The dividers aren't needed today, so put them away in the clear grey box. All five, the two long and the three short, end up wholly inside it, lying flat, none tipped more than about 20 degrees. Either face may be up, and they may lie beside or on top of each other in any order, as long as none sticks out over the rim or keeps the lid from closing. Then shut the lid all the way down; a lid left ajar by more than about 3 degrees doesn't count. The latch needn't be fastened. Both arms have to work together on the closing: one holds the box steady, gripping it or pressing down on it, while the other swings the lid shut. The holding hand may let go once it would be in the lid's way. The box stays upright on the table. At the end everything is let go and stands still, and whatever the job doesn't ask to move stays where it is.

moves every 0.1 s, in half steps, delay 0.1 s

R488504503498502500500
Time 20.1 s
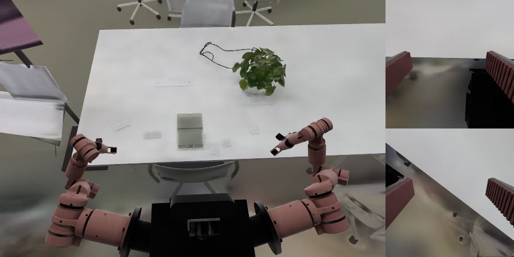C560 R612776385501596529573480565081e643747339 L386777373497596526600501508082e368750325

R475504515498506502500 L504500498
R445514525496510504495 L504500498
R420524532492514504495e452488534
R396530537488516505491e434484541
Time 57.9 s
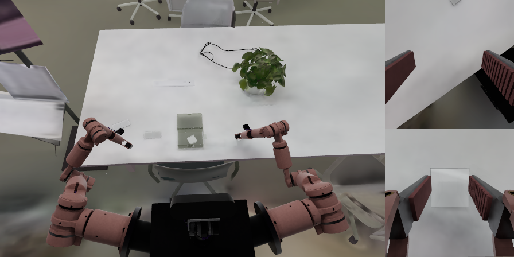C560 R567798413483589542595504531046e613759335 L410785393520596520581495442076e365742332

R384476496498490504500 L567524558509556490495
R384478496498490504500 L569522558511556489495
R384484496496490502500 L569522560513554489495
R384486496496490502500 L569522558515554489495
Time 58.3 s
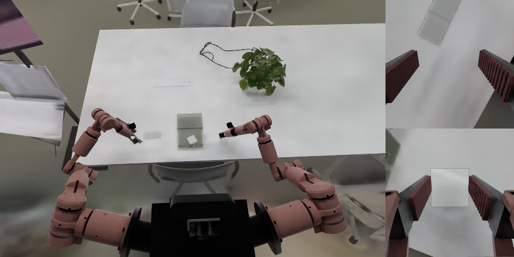C560 R543794412478590537592507538046e597753340 L424791405534593515548496412070e370737339

R384488496498488504500 L561518551515546489495
R384490494498488504500 L554514545513538491495
R384494494498490502500 L537510530508526494495
R384496494498490502500 L523504519506516496495
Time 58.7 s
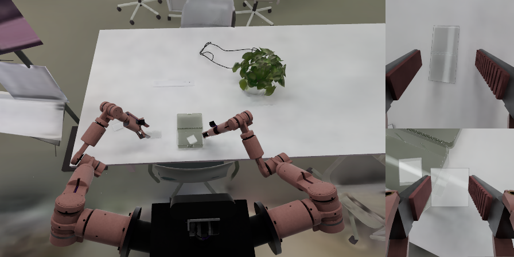C560 R518793412473590534589510545046e582745343 L436795416545589510516503401064e378731346

R398498493498490502500 L512500509504508496495
R412498493498492502500 L504498502500500498495
R440496497498494502500 L500500500500500500495
R464496498
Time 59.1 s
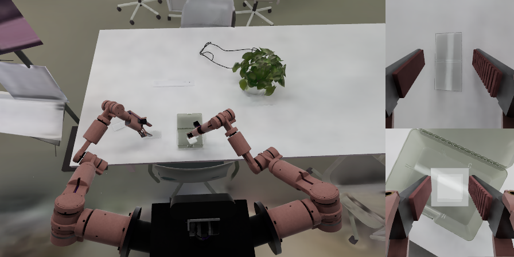C560 R498793411470590531586511550046e569736343 L438796417547588510511505401058e380730348

R484498499
R496498498
hold
hold
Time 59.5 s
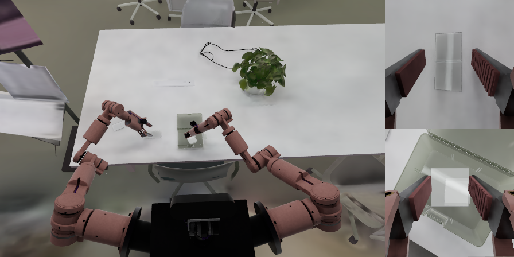C560 R496792411470590530586511551046e567733343 L438796417547588510511505401056e380730348

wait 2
R498508500
R498514500
R500526498
R500536498
R500542498
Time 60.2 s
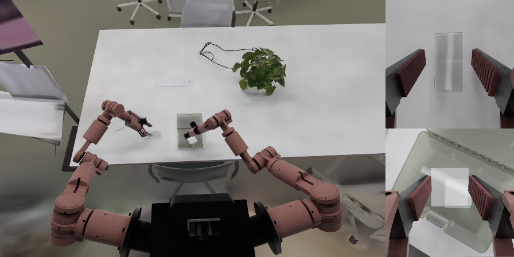C560 R495796411469590531586512550046e567734343 L438796417547588510511505401056e380730348

R500544498
R500532498
R500520498
R500508500500498500514
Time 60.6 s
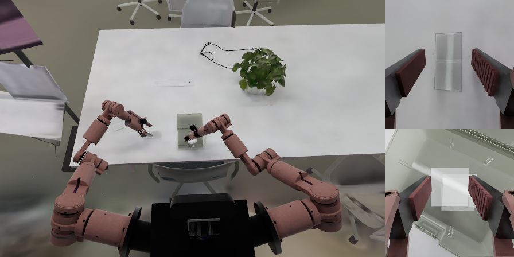C560 R495803411469590530586512550046e567736341 L438796417547588510511505401056e380730348

R500502500500498500512
R500500500500500500508
hold
hold
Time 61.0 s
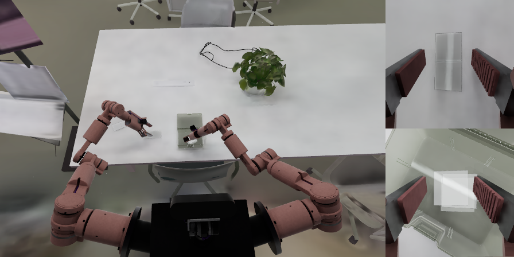C560 R495804411469590530585512551057e567736341 L438796417547588510511505401056e380730348

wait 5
R500486500 L502510500
R500472500 L502520500500498500500
R502452504502502502500 L506536500500496500500
R506438506500506504500 L508550500
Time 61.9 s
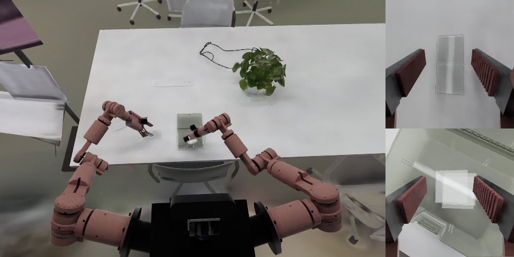C560 R495800410470590530585512551057e568736342 L439797418547587511512506401056e381730348

R515454519497520516500 L506542498498498500500
R525474529497532526500 L502528498
R542488536492544538500 L500512500
R548488545490552548500
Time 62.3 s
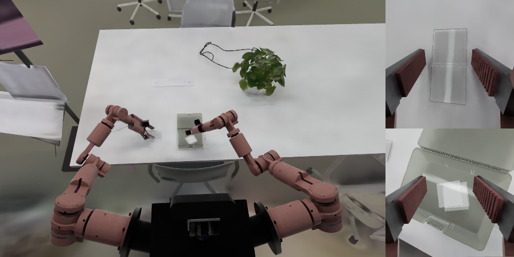C560 R498791415462586534590526534057e571740341 L440804418547587511513505401056e383733347

R554492547485552551500
R554492547483550553500
R556492549479550553500
R552490547477546555500
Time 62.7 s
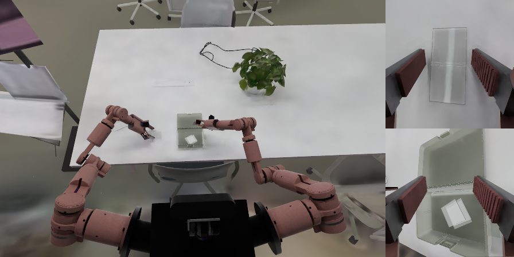C560 R508788425446572543578562495057e579752335 L440805418547587511513505401056e383733347

R546492542477540553500
R542498538477534549500
R520520533482522535500
R503540528489514521500
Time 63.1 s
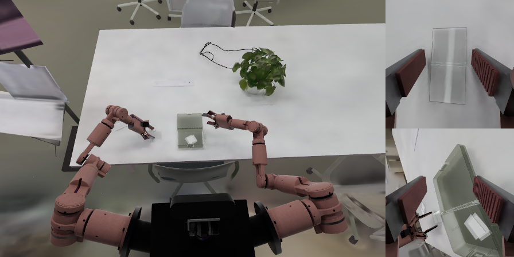C560 R518787435435557550545582465057e581756331 L440805418547587511513505401056e383733347

R493538518493506510500
R487530509
R492514506
R498504500
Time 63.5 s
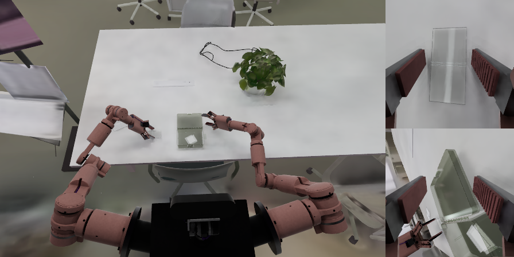C560 R516794438433555550538583459057e581755332 L440805418547587511513505401056e383733347

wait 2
L500502500
L498502500500502500500
L496502500
L496504502500504500500
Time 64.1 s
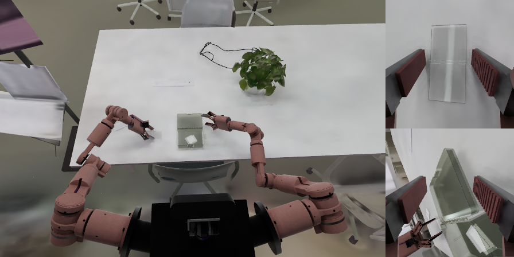C560 R516794438433555550538583459057e581755332 L439806418547588511513505401056e383733347

L496504500
L500502500
L500504500
L500504500
